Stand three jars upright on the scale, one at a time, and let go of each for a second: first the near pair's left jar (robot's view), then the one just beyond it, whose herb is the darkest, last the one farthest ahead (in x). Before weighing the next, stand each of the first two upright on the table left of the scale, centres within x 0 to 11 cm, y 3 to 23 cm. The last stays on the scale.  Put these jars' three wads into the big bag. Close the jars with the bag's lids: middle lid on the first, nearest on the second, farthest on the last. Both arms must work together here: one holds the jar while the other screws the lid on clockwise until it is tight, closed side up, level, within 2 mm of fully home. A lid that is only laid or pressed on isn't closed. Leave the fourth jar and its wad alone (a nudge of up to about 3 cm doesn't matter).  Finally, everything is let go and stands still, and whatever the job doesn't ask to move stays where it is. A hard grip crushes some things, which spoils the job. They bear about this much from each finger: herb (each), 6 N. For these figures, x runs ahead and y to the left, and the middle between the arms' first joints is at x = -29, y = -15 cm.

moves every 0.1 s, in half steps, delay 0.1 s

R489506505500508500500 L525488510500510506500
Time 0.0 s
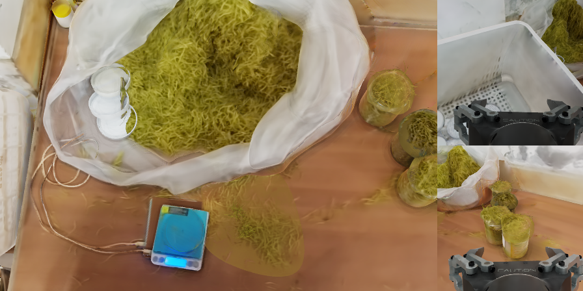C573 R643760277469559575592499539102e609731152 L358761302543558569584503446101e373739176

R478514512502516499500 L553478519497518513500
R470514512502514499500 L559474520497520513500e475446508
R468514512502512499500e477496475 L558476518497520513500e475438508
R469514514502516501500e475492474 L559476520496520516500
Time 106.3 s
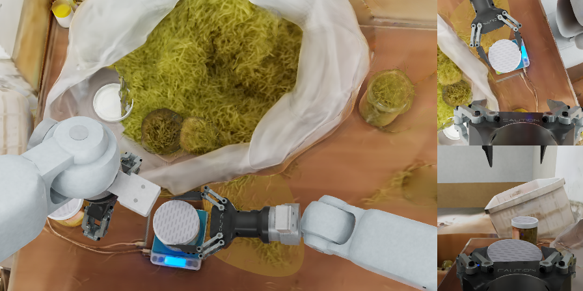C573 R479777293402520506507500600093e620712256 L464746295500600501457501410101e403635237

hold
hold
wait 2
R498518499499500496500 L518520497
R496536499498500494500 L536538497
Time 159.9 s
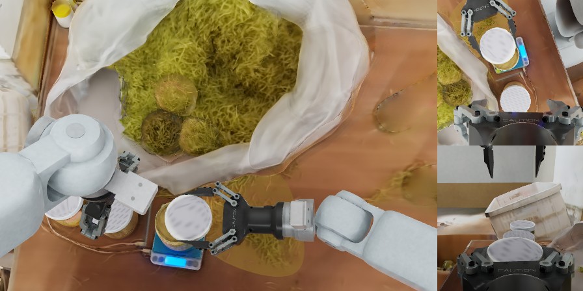C573 R484772294402520506506500600087e624712248 L463746295500600500457500410101e402636238

R476504496e486494526
R487510497e487492522
R492512500
R497514503
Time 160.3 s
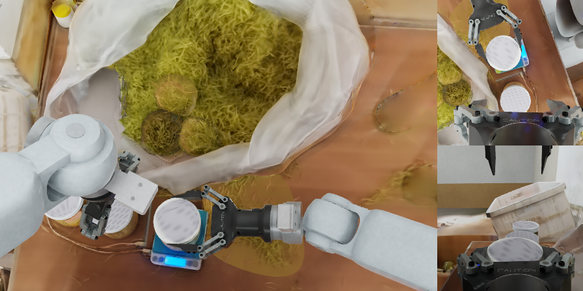C573 R479774293402520506506500600087e621712253 L463746295500600500457500410101e402636238

R497512503
R499514504
R501512504
R501514504e491492513
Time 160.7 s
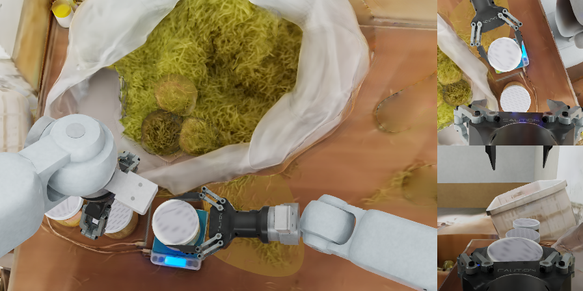C573 R479776293402520505506500600087e620713255 L463746295500600500457500410101e402636238

R501510504e491490515
R501504504
R502500506
R502498506
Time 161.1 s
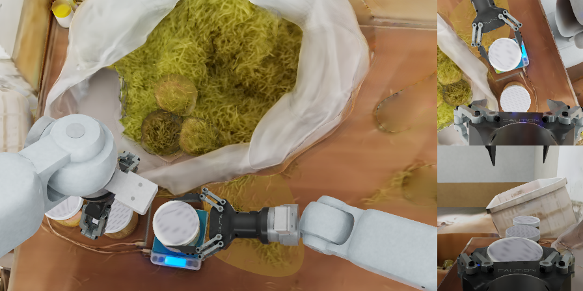C573 R479778293402520505506500600087e619712256 L463746295500600500457500410101e402636238

R502498506
R502498506
hold
R501500502500500500515
R500500500500500500515
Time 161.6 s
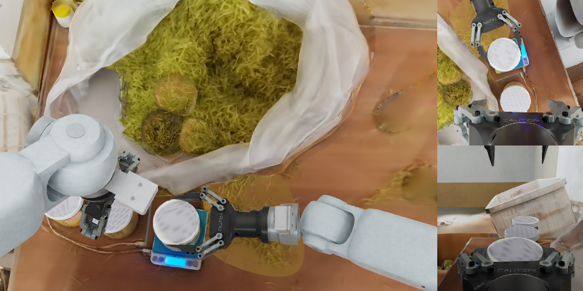C573 R479778293402520506506500600088e619712256 L463746295500600500457500410101e402636238

R500500500500500500512
hold
hold
hold
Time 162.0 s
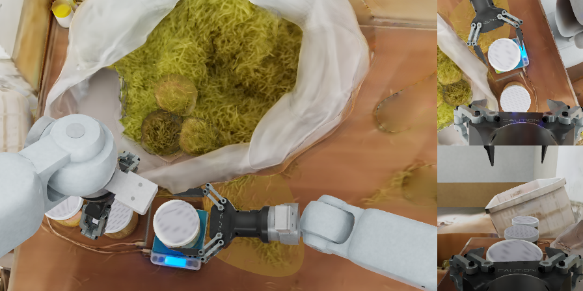C573 R479778293402520506506500600101e619712256 L463746295500600500457500410101e402636239

hold
R498518501499500498500 L520520497
R496534501498500494500 L538538496
R496546499498500492500 L545548490
R496546499500502492500 L545546490
R498544499500502492500 L541542491e552488534
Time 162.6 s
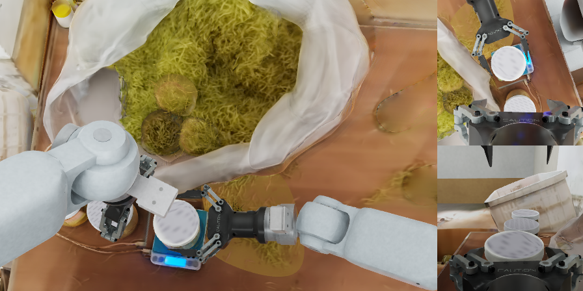C573 R478784294403524506506500600101e617714259 L470753295501600501457501409101e408635245

R498538499498500494500e483498523 L535536491e552486524
R498532501e483494523 L525528493
R501518502 L513516495
R502508501499500498460 L514514496
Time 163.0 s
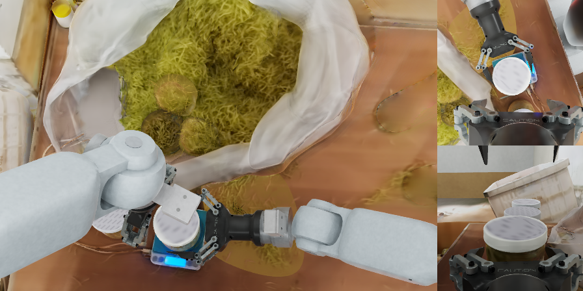C573 R477790293404527506506500600101e615714262 L477759294500600501457501410101e416634250

R502502501499500498460 L516516498e529494509
R500502500499500498460 L514514496e531492507
R500502500499500498460 L508510498
R499502498500500500460 L508510498
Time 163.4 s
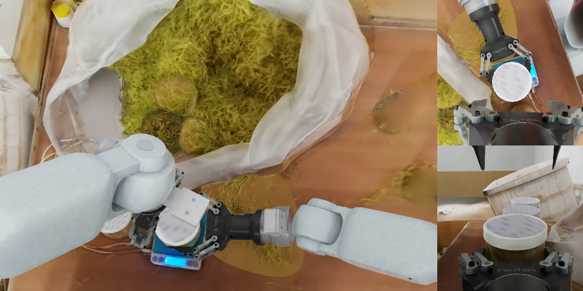C573 R477790294404527506506500600084e615714263 L479762294500600501457501410101e420633251

R499502498500500500460 L510510497
Re494490508 L510510497
Re494488508 L510508499
L508506498
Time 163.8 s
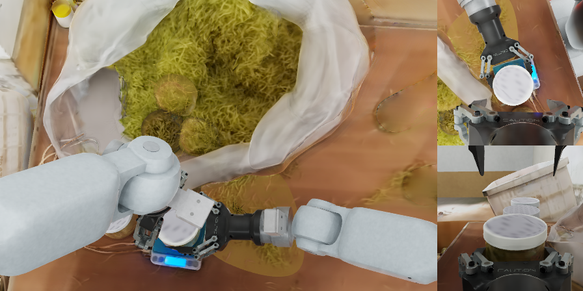C573 R477790294404527506506500600085e614713263 L481764293500600500457501410101e422633253

L506502498
L502502499
hold
hold
hold
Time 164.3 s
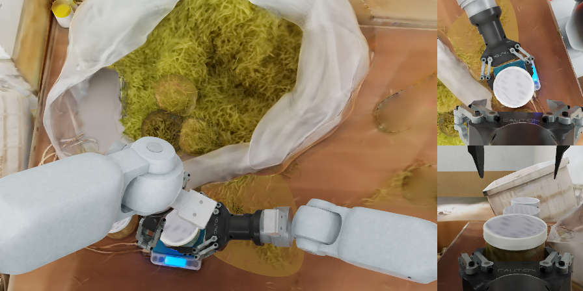C573 R477790294404527506506500600085e614713264 L482764293500600500457500410101e423633254

hold
hold
L508526500
L515546500
L509538494
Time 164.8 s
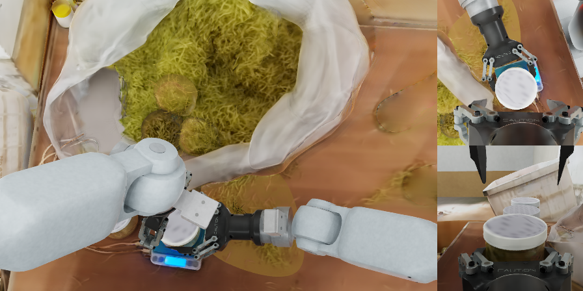C573 R477791294404527506506500600085e614712264 L483768294501600501457501410101e424634256

L507530494
L507530496
L504530493
L503520495
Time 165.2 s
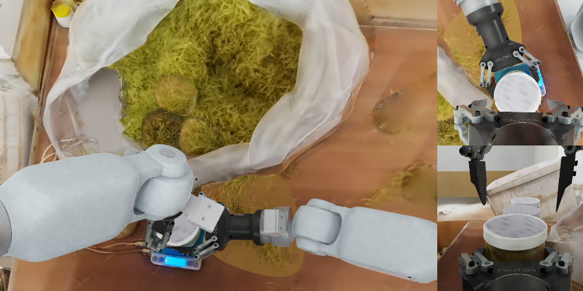C573 R477791294404527506506500600085e614712264 L485774294500600501457501410101e427636262

L499516496
L499516498
L497516497
L497514497
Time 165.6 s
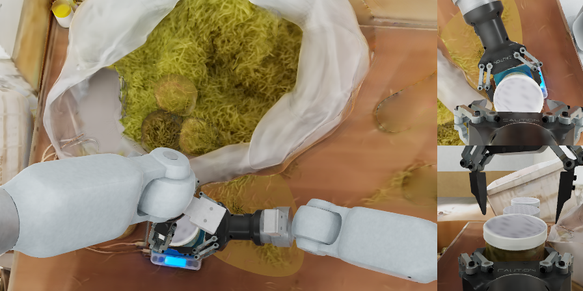C573 R477791294404527506506500600085e614712264 L485778294501600501457501410101e429638265

L497514497
L497514497
L495512497
L495508497499500502494
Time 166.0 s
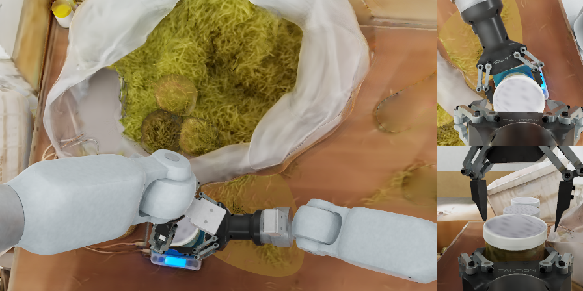C573 R477791294404527506506500600085e614712264 L485780294501600501457501410101e429639267

L497504497499500502494
L498502499500500500488
L499500498500498500488
L499500496500500500488
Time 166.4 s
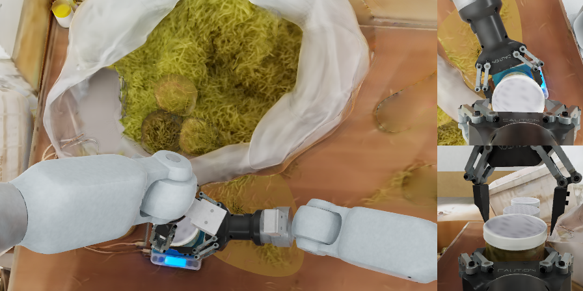C573 R477791294404527506506500600085e614712264 L485781293500600501457500410091e430639267

L500500500500500500488
L500500500500500500488
L500500500500500500494
L500500500500500500494
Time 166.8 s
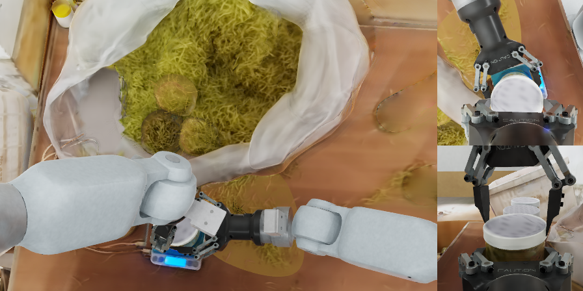C573 R477791294404527506507500600085e614712264 L485781293500600500457500410087e430639267

L500500500500500500494
L500500500500500500504
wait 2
L500500500500530500500
L500500500500562500500
L501500502500570500500e470520518
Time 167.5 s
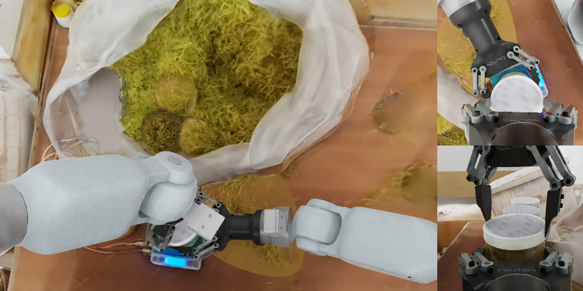C573 R477791294404527506507500600085e614712264 L485781293500600500443500418088e429639267

L501500502500570500500e459528525
L502502501499570498500
L502502501499570498500
L502500501499570498500e472522518
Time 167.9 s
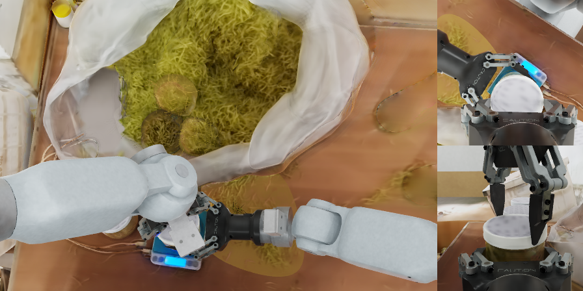C573 R477790294404527506507500600085e614712264 L485781293500600500409500459088e425643270

L502498501500570500500e464528522
L502498501500570500500
L502500501499570498500
L504500501499570498500
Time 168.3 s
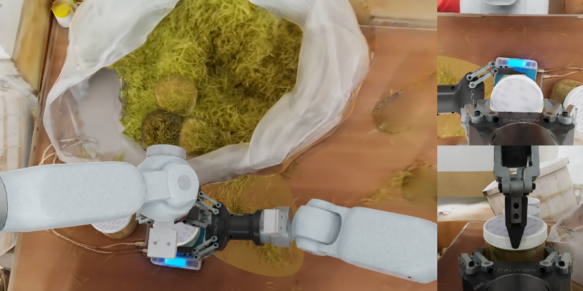C573 R477790294404527506507500600085e614712264 L484781293499600500401499512088e420647274

L504500501499570498500
L504500501499570498500e458542523
L500500500500500500500
L500500500500500500500
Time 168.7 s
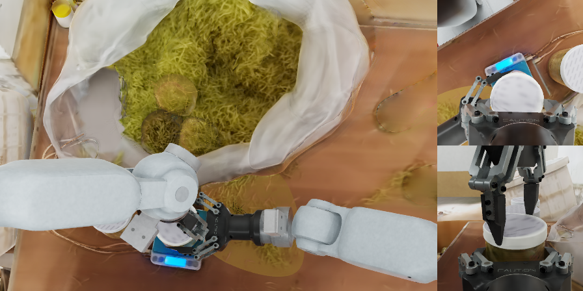C573 R477791293404527506506500600084e614712264 L485781294500600500415500552087e415652277

L499500502500518500500
L500500500500508500500
hold
hold
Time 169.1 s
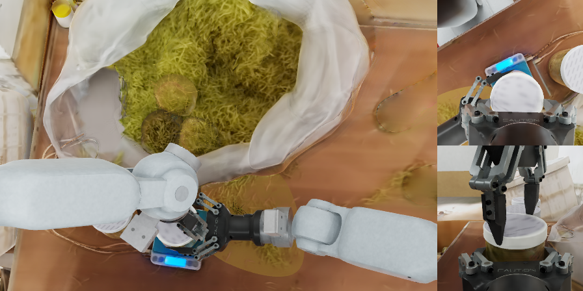C573 R477791293404527506506500600084e614712264 L485781294500600500417500555087e415652277

R501498502500500500518 L500500500500500500515
R501498502500500500518 L500500500500500500515
R501498502500500500516 L500500500500500500512
R501496502500500500506
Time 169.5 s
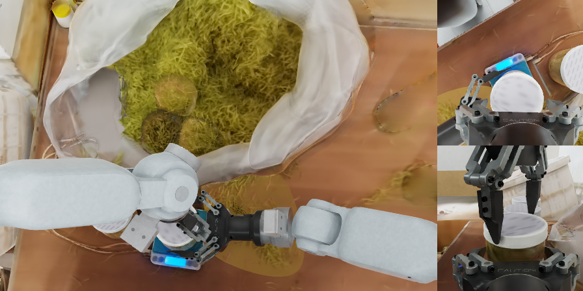C573 R477791293404528506506500600098e614712264 L485781294500600500417500555099e415652277

hold
hold
hold
R527494499 L500480500
R555490496 L500460500
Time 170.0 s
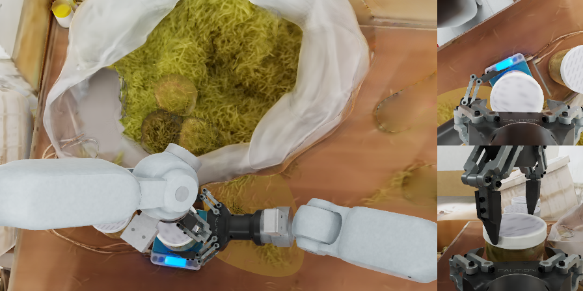C573 R478791293404528506506500600101e615712263 L485781294500600500417500555101e415652276

R567490497 L502444506
R567488495 L501440504
R563482496e537494437 L501438504
R553480499e532498440 L501444504e479490474
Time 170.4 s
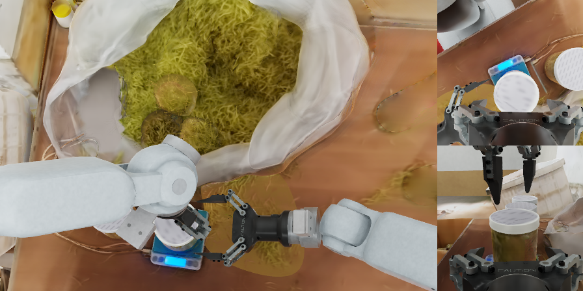C573 R492789292404528505506500600101e621709253 L485770293500600499417500555101e413647270

R539482498 L501452504e478498485
R528482497 L502476501
R522480498 L502492501
R518482497
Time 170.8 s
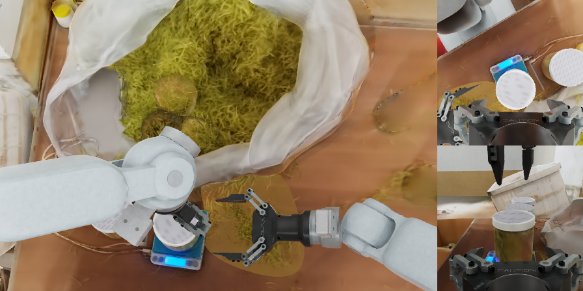C573 R500785292404528506506500600101e626708244 L485762294500600500417500555101e410646267

R514486496
R510490497 Le487516512
R508492498 Le485520514
R508492498
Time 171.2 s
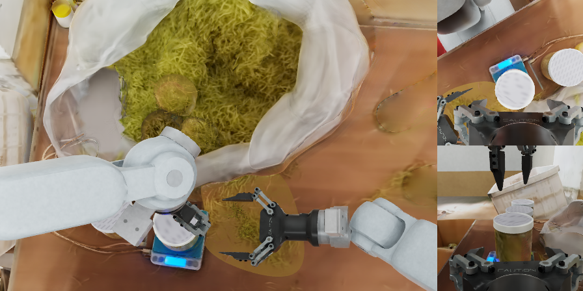C573 R503783292404528506506500600101e627707240 L485762294500600500417500555101e409647268

R510492497
R510492497e508504482
R505494497e506506484
R499496498 Le487518514
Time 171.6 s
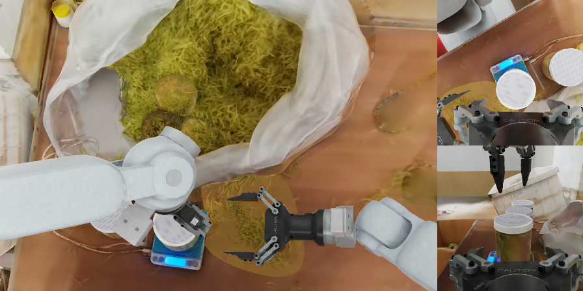C573 R505781292404528506506500600101e628706238 L485762294500600500417500555101e408648268

R497498497 Le487518512
hold
hold
hold
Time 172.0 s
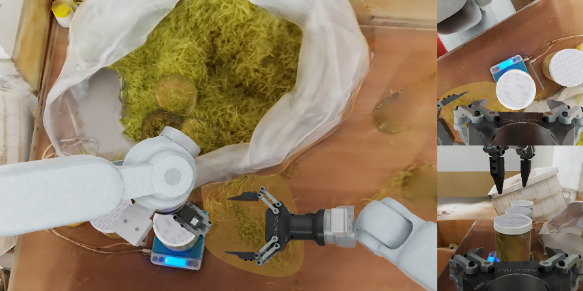C573 R505781292404528506506500600101e629707237 L485762294500600500417500555101e407650270

hold
hold
hold
hold
hold
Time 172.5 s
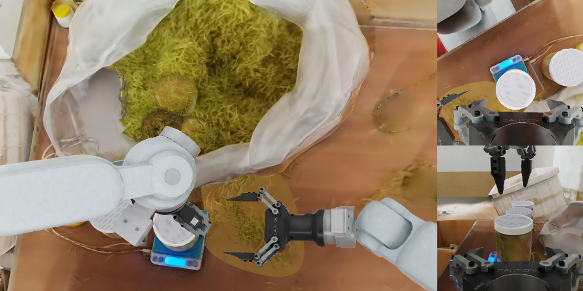C573 R505781292404528506506500600101e629707237 L485762294500600500417500555101e407650270

hold
hold
hold
hold
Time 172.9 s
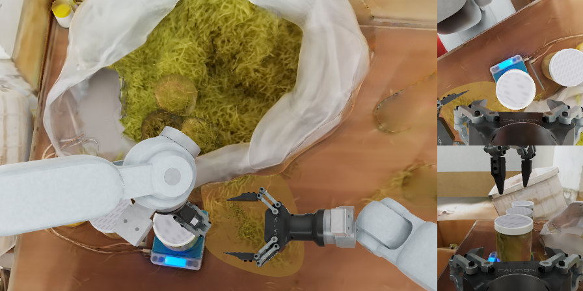C573 R505781292404528506506500600101e629707237 L485762294500600500417500555101e407650270

hold
hold
hold
hold
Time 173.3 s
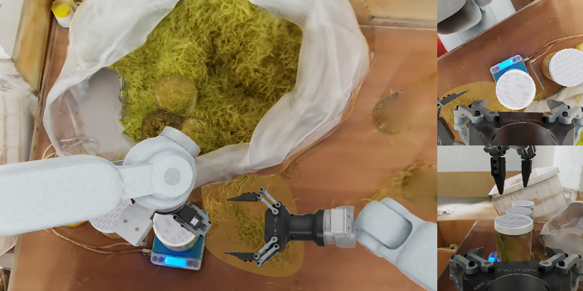C573 R505781292404528506506500600101e629707237 L485762294500600500417500555101e407650270

hold
hold
hold
hold
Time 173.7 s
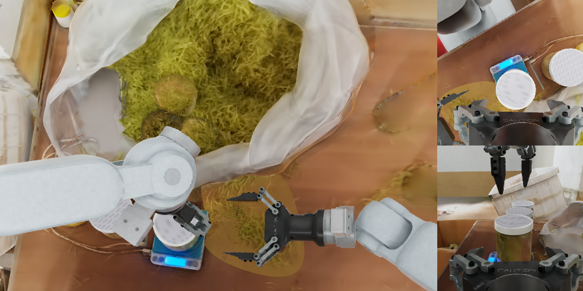C573 R505781292404528506506500600101e629707237 L485762294500600500417500555101e407650270

done
